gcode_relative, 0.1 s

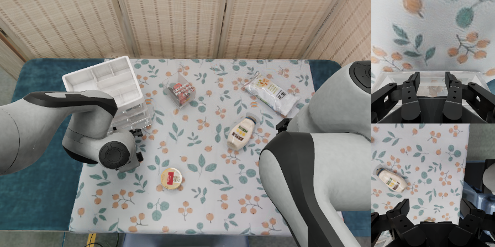R 323 -257 306, -3 1 -100, -100 2 3, 85. L 513 192 37, 49 17 -85, -33 94 -1, 44. Camera 180 -33 863, 41 0 -91, -4 -100 -1

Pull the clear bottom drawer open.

T2 G91 G1 X2.5 Y0.9 Z-0.2
